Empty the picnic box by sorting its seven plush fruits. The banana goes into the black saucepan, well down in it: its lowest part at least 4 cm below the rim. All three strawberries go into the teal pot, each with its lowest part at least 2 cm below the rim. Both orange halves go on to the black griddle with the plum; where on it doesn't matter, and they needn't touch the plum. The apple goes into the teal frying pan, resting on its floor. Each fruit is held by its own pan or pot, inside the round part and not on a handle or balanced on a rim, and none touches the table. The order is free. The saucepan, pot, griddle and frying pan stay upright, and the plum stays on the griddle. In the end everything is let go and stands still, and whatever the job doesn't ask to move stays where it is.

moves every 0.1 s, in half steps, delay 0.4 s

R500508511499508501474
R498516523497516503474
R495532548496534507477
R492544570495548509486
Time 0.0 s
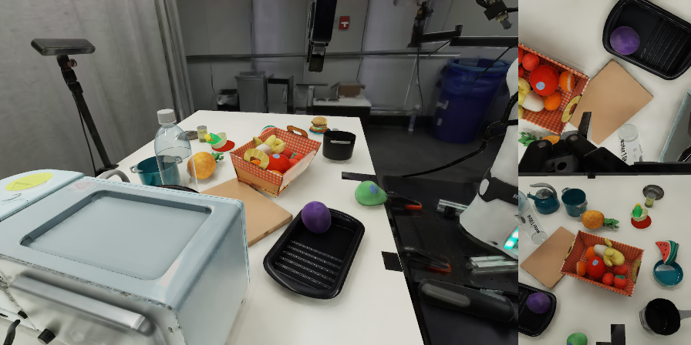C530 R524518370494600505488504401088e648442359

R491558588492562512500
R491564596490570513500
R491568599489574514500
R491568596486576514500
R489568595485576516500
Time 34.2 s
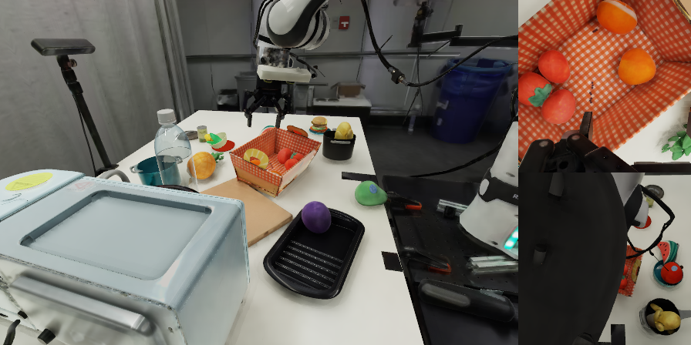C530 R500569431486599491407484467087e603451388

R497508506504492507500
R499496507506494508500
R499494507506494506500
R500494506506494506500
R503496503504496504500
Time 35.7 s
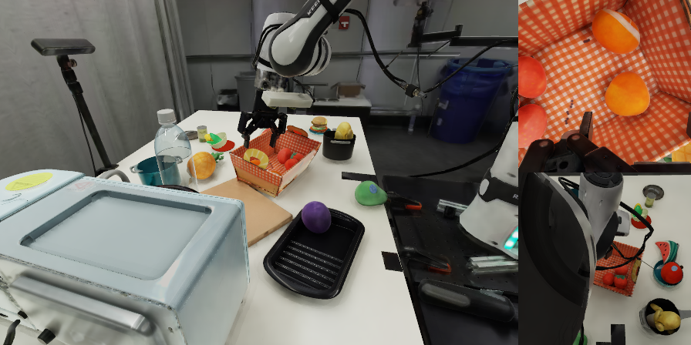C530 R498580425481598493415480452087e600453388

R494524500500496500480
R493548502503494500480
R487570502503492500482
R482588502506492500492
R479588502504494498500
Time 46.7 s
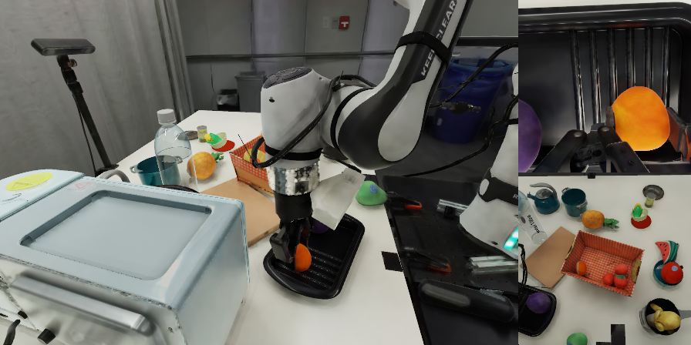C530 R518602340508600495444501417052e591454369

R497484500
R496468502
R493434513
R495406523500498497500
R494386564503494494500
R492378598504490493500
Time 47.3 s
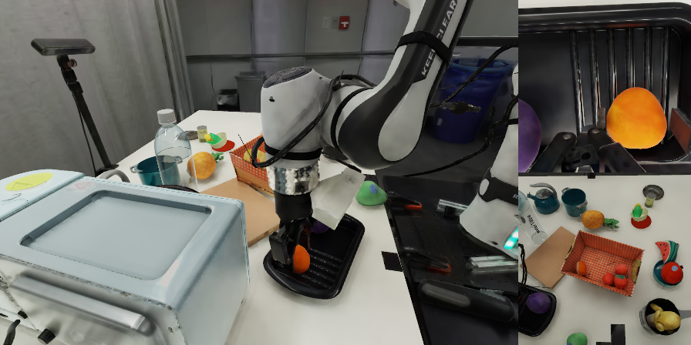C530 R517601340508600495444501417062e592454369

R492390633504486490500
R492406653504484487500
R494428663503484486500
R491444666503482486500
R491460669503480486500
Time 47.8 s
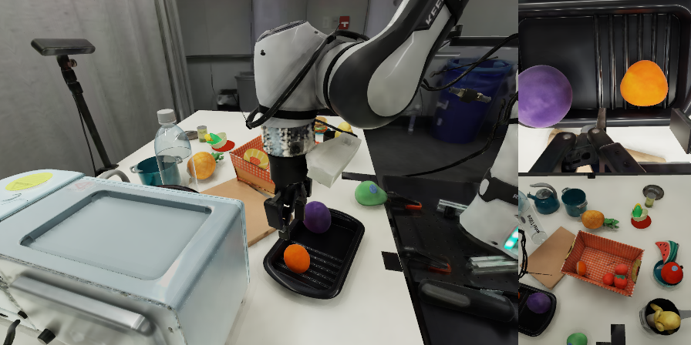C530 R515586349508600498445503416062e602448368

R490468673504480484500
R488478674504480484500
R484488676502480483500
R483502677502480483500
R481512679501480482500
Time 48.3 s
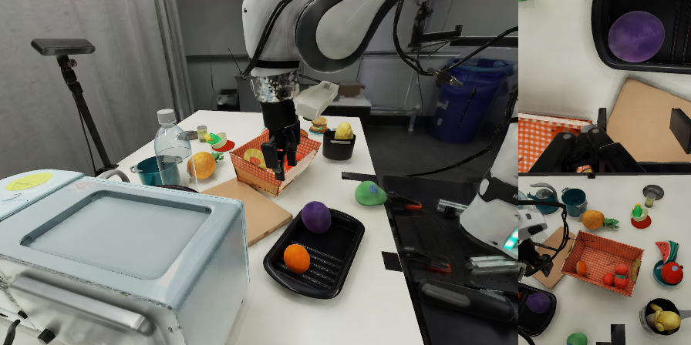C530 R515573381514599503453510412062e608446371

R483526680501480482500
R483534680501480482500
R484552667500480483500
R485566655500482483500
R488574613500486486500
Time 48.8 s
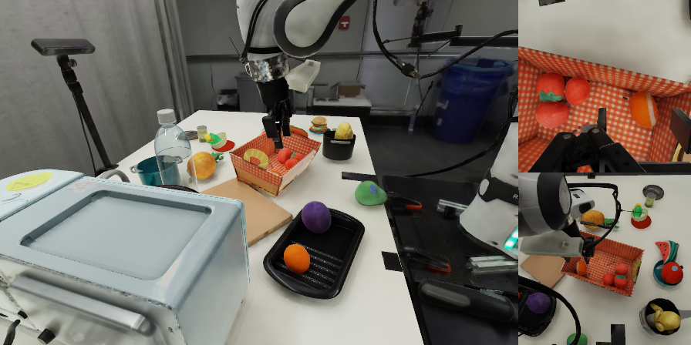C530 R515569413520597510464517408062e604449379

R490576577498490487500
R488556541497492492500
R486536523498494496500
R485520516
R486512514
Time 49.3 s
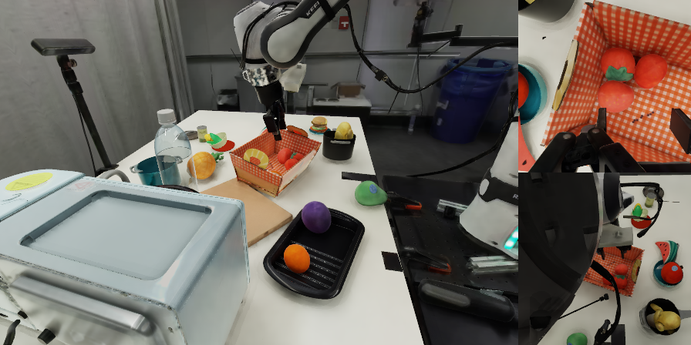C530 R516576441526596513473521406062e596456390

R488512516
R489512514
R492514512
R495512509
R497510506
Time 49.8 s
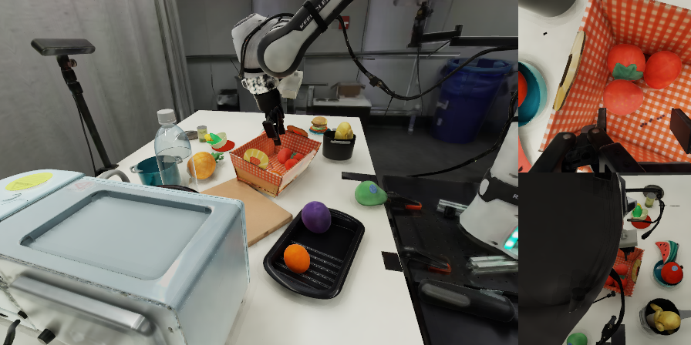C530 R515580443528595513474520406062e593459393

R497504503
hold
R499496499
R500496497
R503496497
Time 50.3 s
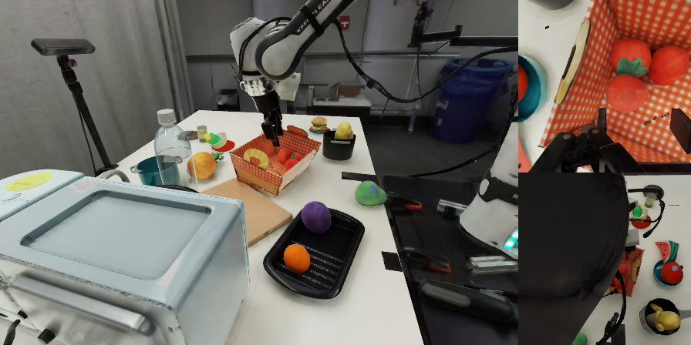C530 R514582445528595513476520405062e592460394

R503496497
R504496498
R504496498
R504496498
R504496498
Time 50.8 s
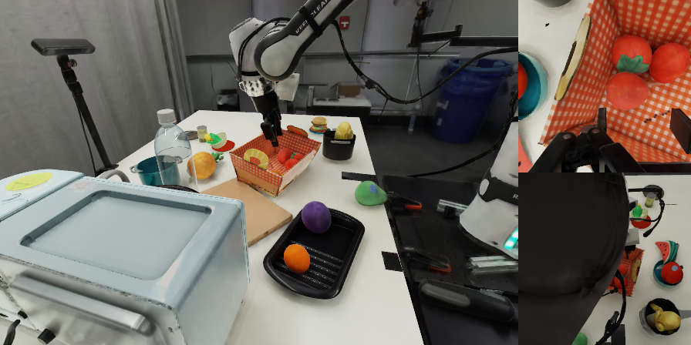C530 R514582445528595513476520405062e591461394

R503496497
R503496497
R503496497
R504498498
R504498498
R506500497
R506500497
R506500497
R504500496
R510522501504502498500
R513542507510504498500
R517564514513504498500
R515580517516504501500
R506582517511504503500
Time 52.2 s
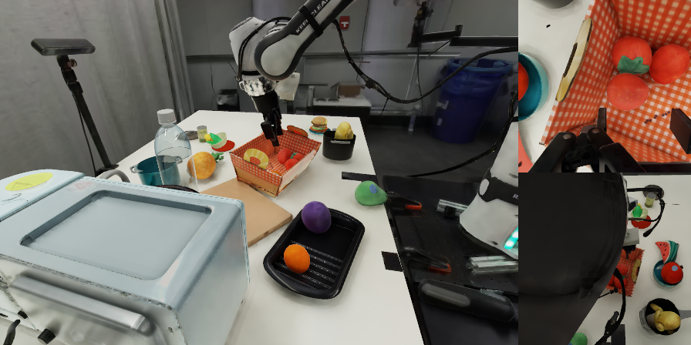C530 R514582445529595514476521405062e591461394

R502578516507504504500
R495564514503502506500
R492552514503502506500
R489536512503502506500
R486526509503502506500
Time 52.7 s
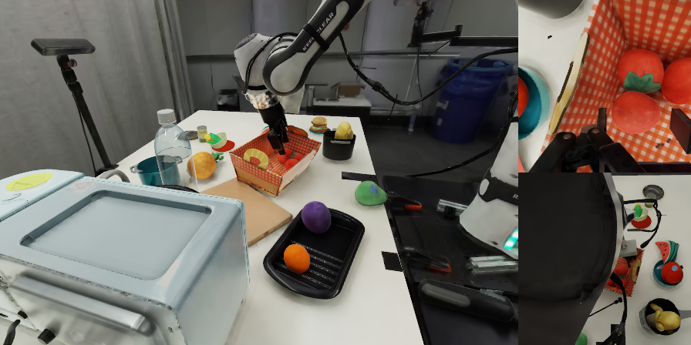C530 R520591446532593519476527407062e590462394

R483520506503502506500
R482518505504502507500
R482518505504502507500
R486516503
R492514503
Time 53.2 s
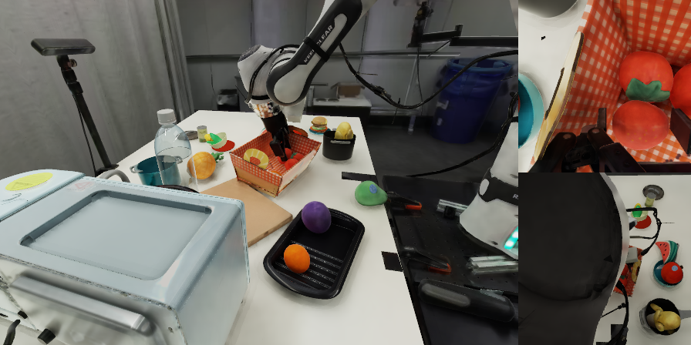C530 R521596447532593518476527407062e588464396

R494508503
R496502502
R497498503
R497496503
R497496503
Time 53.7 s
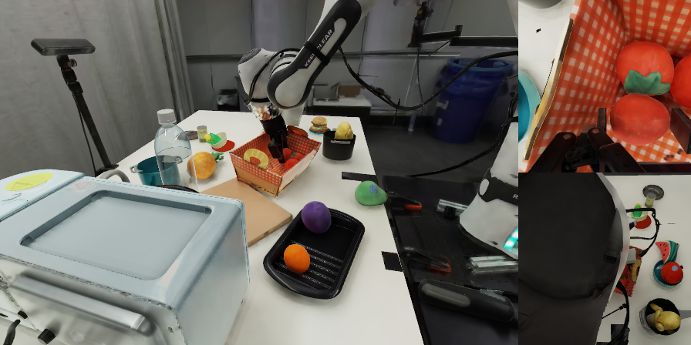C530 R519598448530593520474528408062e587465396

R497496503
hold
hold
hold
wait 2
R503500500499500499460
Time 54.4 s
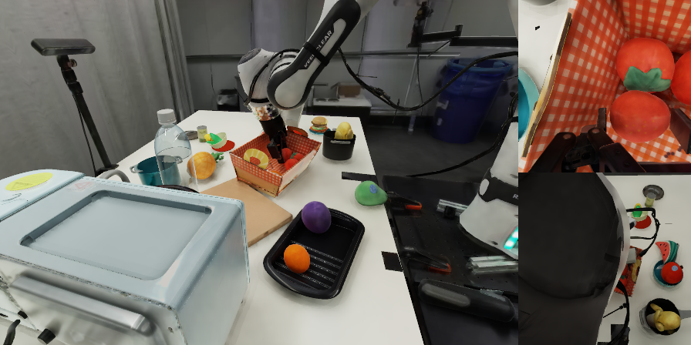C530 R519598448529593520474528408062e587465396

R503500500499500499460
R503500500499500499460
R503500500499500499460
R503500500499500499460
R503500500499500499460
R503500500499500499460
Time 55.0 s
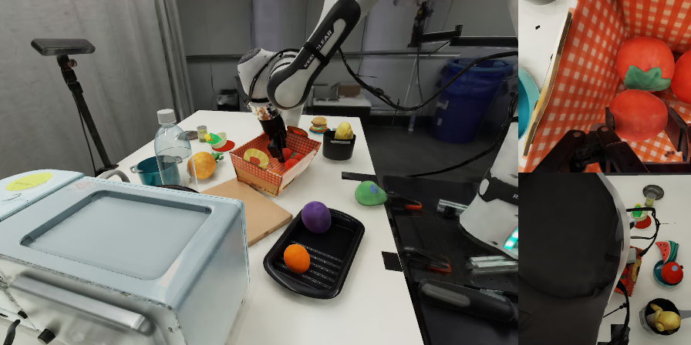C530 R519598448529593520474528408047e587465396

R498484496
R491470492
R480436483
R471406475
R454368461
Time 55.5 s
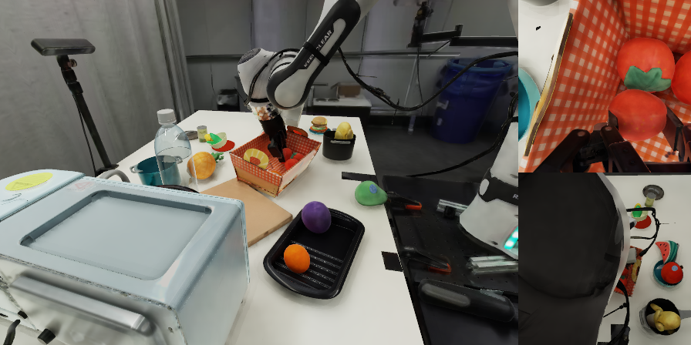C530 R519598448530593520474528408045e587465396

R441344452497498506490
R410348441496496513490
R387366436495494520490
R363404435494492527490
R347436437494492533490
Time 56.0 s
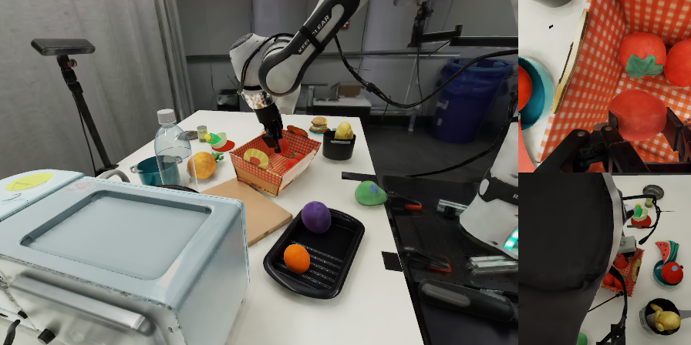C530 R514586447530593521473529408045e588463394

R336470443492492537490
R322494446491492541490
R312516451493494545490
R308528452493494545490
R307536454493496548490
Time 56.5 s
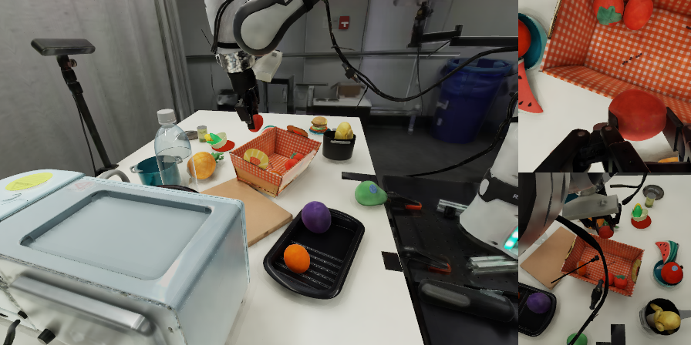C530 R492564437516597521473524407045e589460389

R305538452493496548490
R305542455494496550490
R305544455494496550490
R314546458494498547490
R322546460494498547490
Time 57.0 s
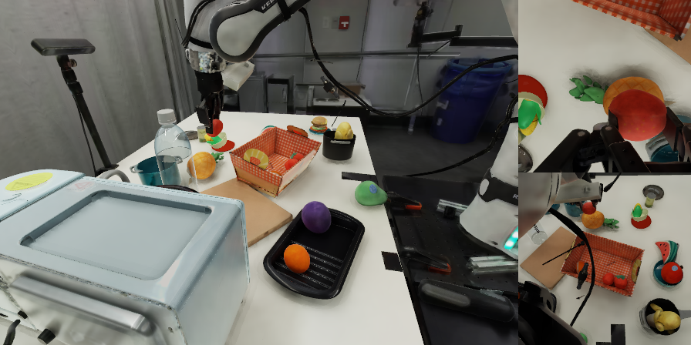C530 R461565429489598518474515405045e580468390

R354538471497498538490
R379528479497500533490
R418514488498500523490
R446500493499502516490
R464492494500502511490
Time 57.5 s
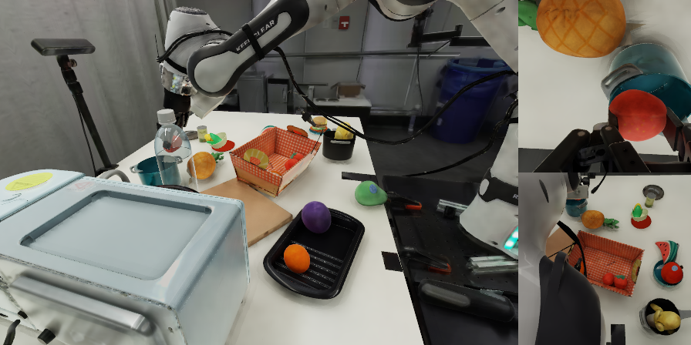C530 R431574421463592514475505403045e568484391

R474488492500502508490
R480488492500500508490
R484492490499500507490
R487496490
R491500495
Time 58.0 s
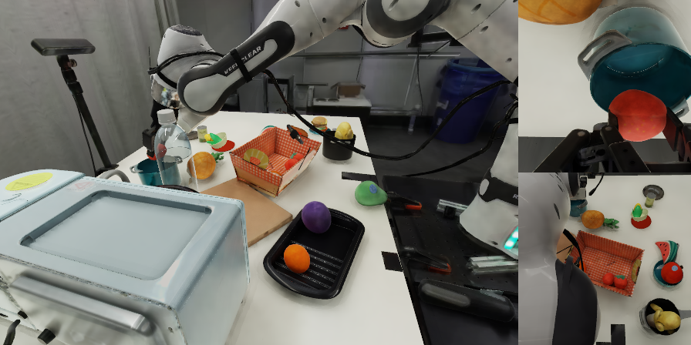C530 R421578420455589513475502403045e563495391

R496502496
hold
hold
hold
hold
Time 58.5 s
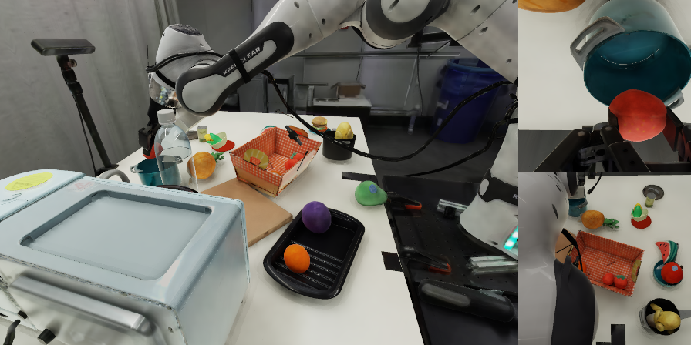C530 R419577419453587513475501403045e563496390

hold
R500520503
R497542503
R492564503
R489576503
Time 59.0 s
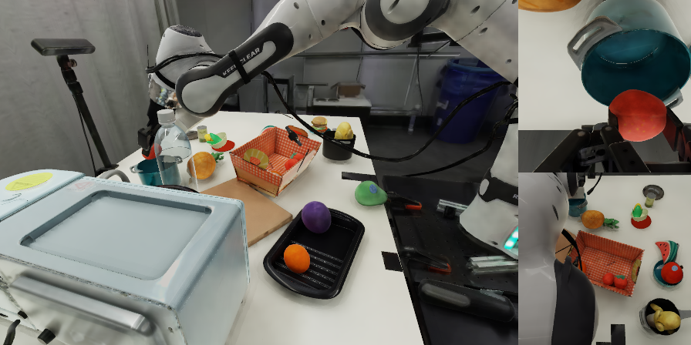C530 R418577419452587513475501403045e562497390

R487572502
R486560503
R486544503
R487530502
R490516502
R493508502
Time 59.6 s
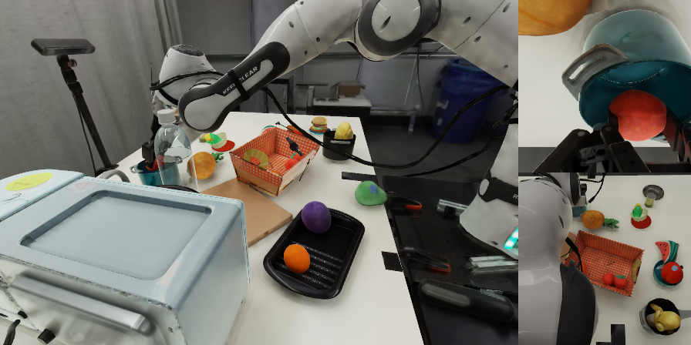C530 R418588419453587513475501403045e561502391

R494502503
R496500502
R496500502
hold
hold
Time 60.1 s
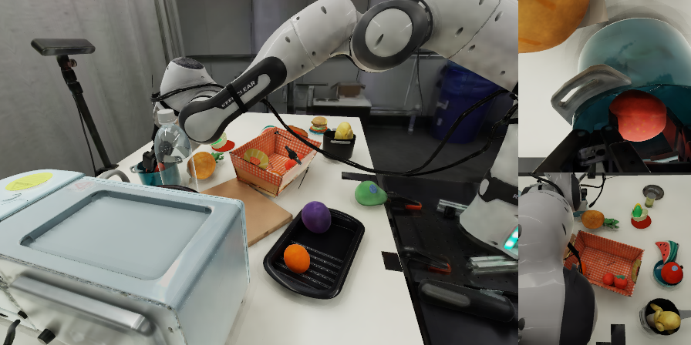C530 R417593419453587513475500403045e559508390

hold
hold
hold
hold
hold
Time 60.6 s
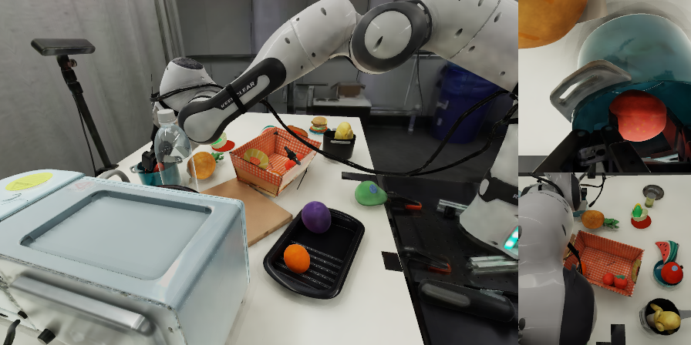C530 R417593419452587513474500403045e559508390

hold
R503500500499500501514
R503500500499500501514
R503500500499500501514
R503500500499500501509
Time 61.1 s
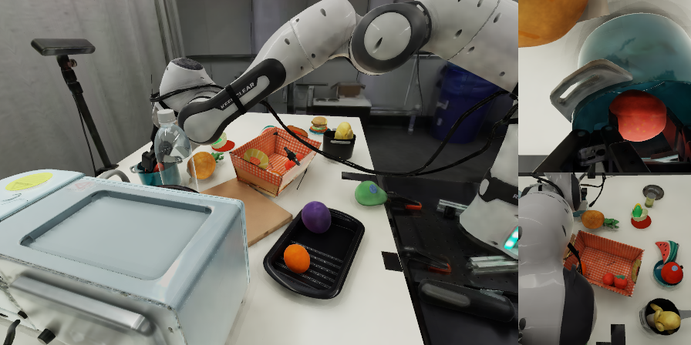C530 R416593419452587513475501403045e559509390

hold
hold
hold
R504500501
R506500500
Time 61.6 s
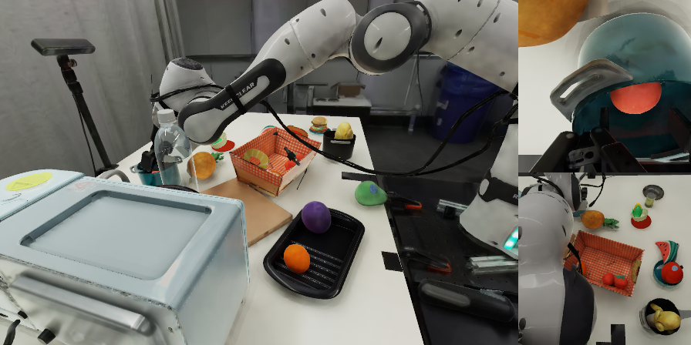C530 R416593419452587513475501403059e559509390

R504498498
R503496497
R503494497
R501494496
R503494497
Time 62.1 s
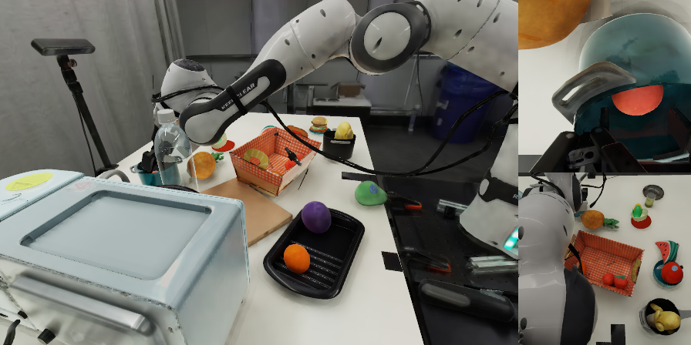C530 R416594420451586513475500403059e559509390

R503496497
hold
hold
hold
hold
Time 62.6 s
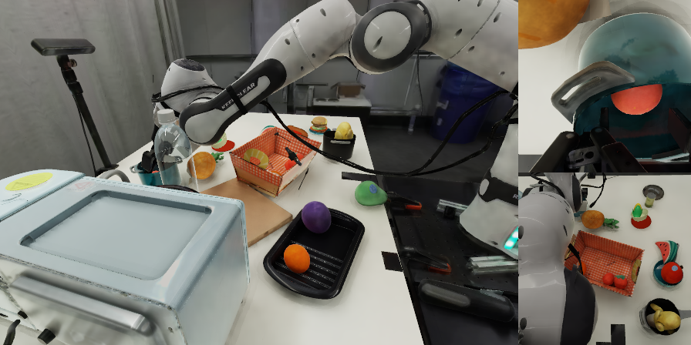C530 R416593420451586513475500403059e559508390

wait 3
R507486498
R515472495
R538448492500500497500
R558426492498498496500
R593406489496496493500
R624392489496494490500
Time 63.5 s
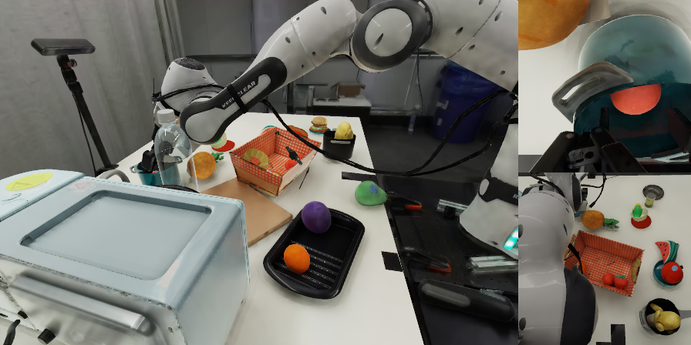C530 R417593419452587513475500403059e560506391

R653392491494492486500
R672398490494490483500
R689410490491488480500
R696422491491486478500
R701432493490486476500
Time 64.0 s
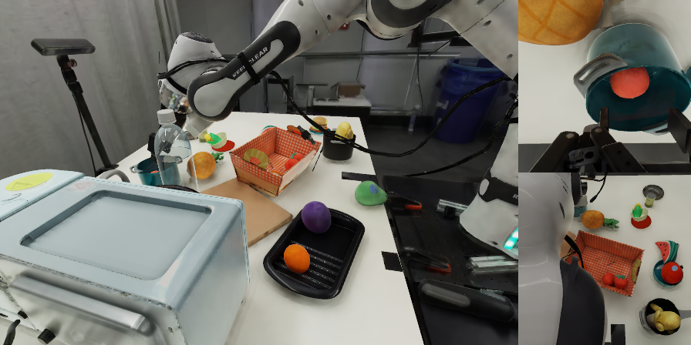C530 R427579418454588510478499403059e567489392

R698438495492486476500
R697448497491486478500
R694456497491486478500
R691474497490484479500
R687490499488484480500
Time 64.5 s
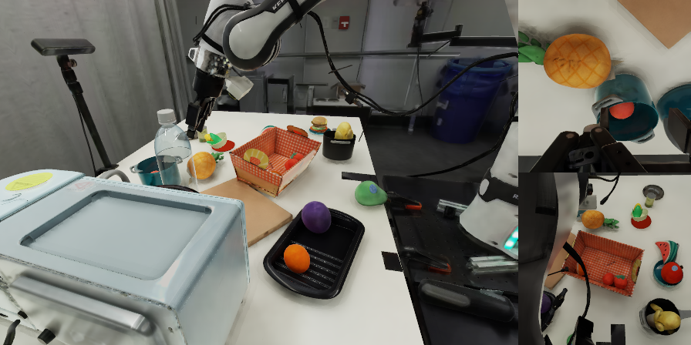C530 R457563417463593499486494401059e588463393

R670526496490486482500
R651556495490486485500
R604588492491490489500
R566606491493492493500
R523592499
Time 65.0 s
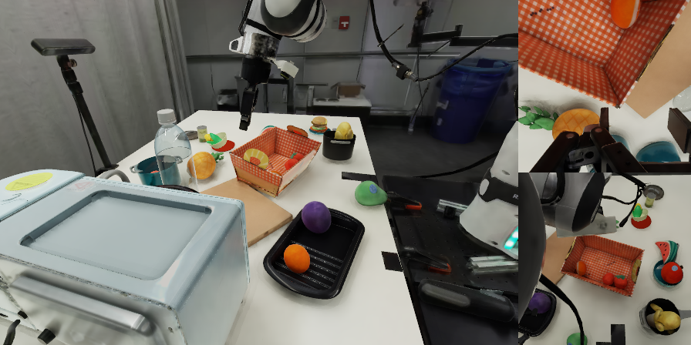C530 R492560415478597487496486401059e606449385

R489576506
R471544513502502507500
R462518519502502507500
R461500521504502507500
R462492522504502507500
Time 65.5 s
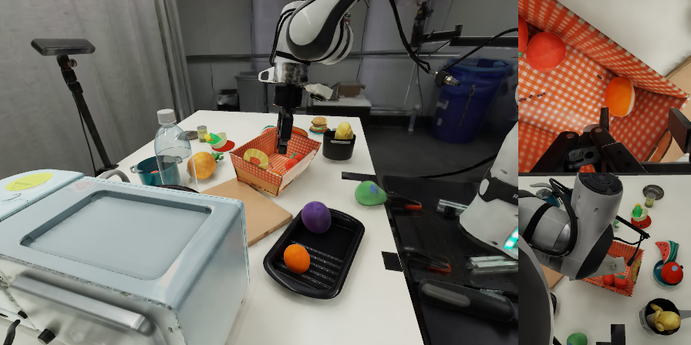C530 R514578411489597480501480402059e610447383

R462490522504502507500
R462490522504502507500
R466492518
R473496513
R485502507
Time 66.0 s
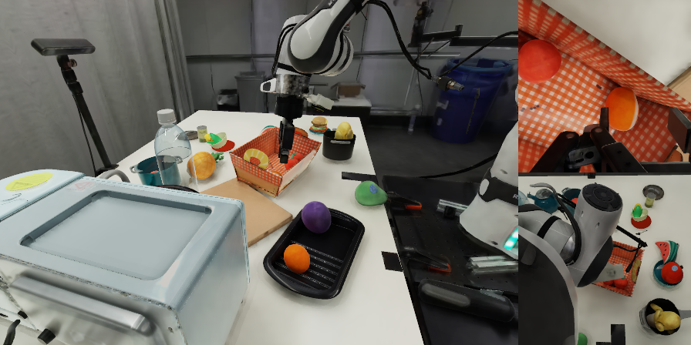C530 R514582410488597479501479402059e608449386

R492504503
R497504500
hold
hold
hold
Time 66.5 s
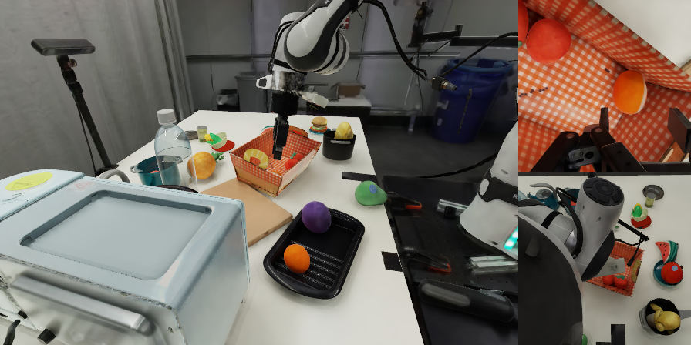C530 R510581413485597481502481402059e607449387

R503498500
R503498500
R503498500
R503498500
R503498500
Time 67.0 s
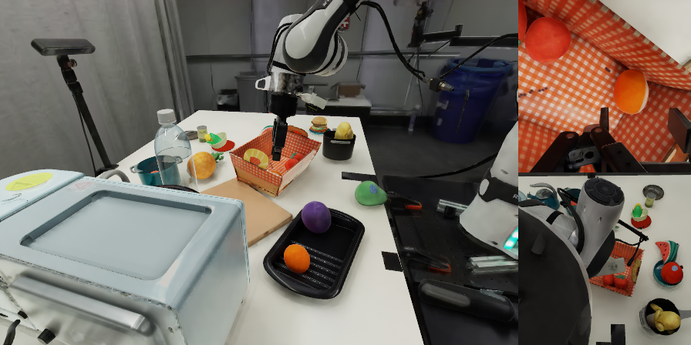C530 R509582413486597481501481402059e607450387

R503498500
R503498500
R503498500
R503498500
R503498500
R503498500
R500518497499494501496
R498540493496488504500
R494564489494486506500
R490584485493484507500
R485584483492488506500
R484578482493490504500
R484562485494492503500
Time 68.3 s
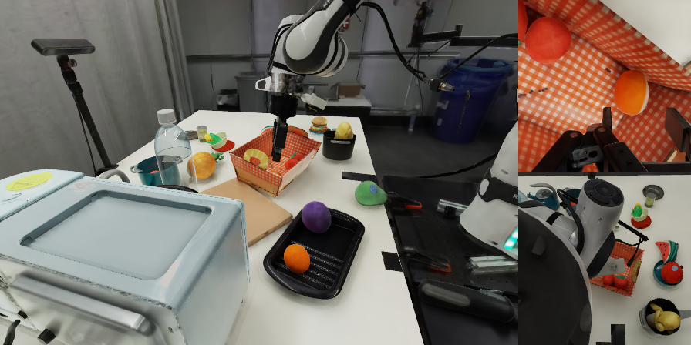C530 R510583413485597481502481402054e606450388

R484550490497494503500
R484534496497494503500
R486522500497494503500
R487514502
R489510503
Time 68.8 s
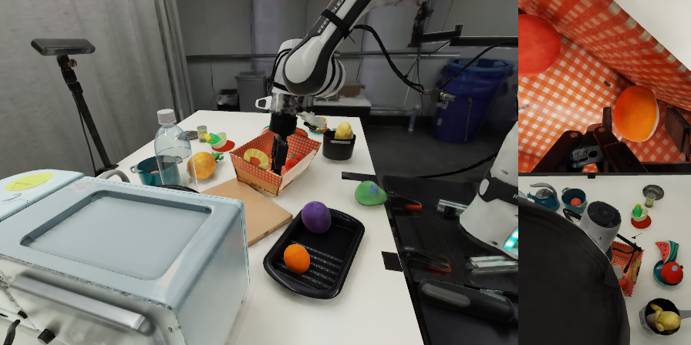C530 R509595410485596478506479403054e602455394

R490510502
R492512503
R493512502
R493510502
R494506500
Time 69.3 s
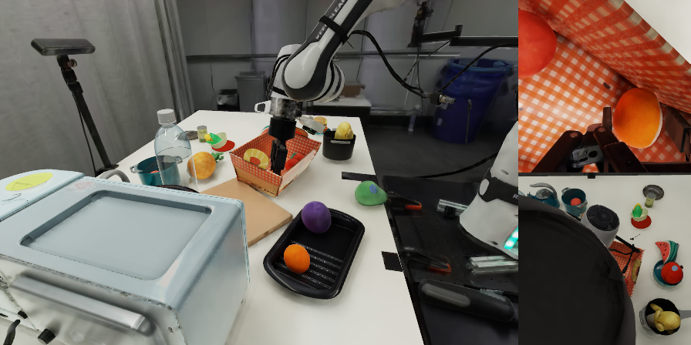C530 R508597409484596478507478403054e600456396

hold
hold
R501496499
R503496497
R504496498
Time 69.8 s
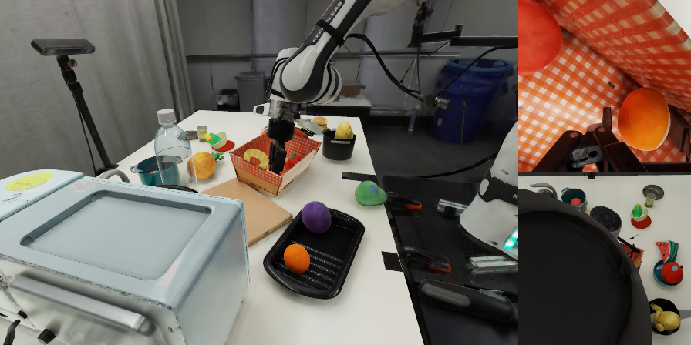C530 R507598410484596476510478403054e599457398

R504496498
R504496498
R504496498
R504496498
R504496498
R504496498
R504496498
R504496498
R504498498
R504500498
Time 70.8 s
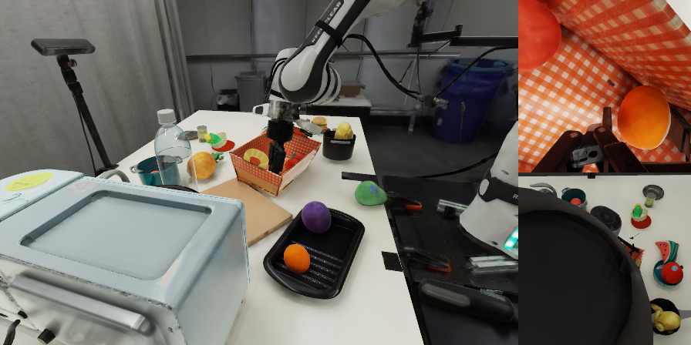C530 R507599410484596476509477403054e599458398

R504500498
hold
hold
hold
hold
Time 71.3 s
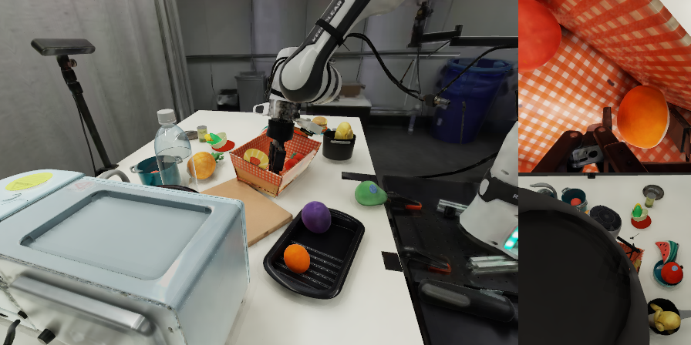C530 R507598410484596476509478403054e599457397

hold
R500500500500500500460
R500500500500500500460
R500500500500500500460
R500500500500500500460
R500502500500500500467
R500502500500500500467
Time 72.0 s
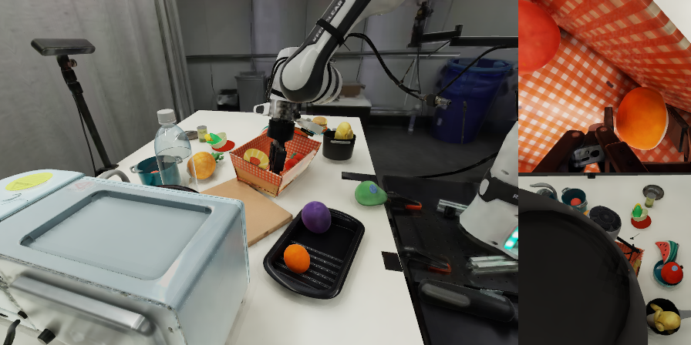C530 R507598410484596476509478403047e599457397

R502484504500500500467
R504468507
R512432517
R520402522
R534368511501498496490
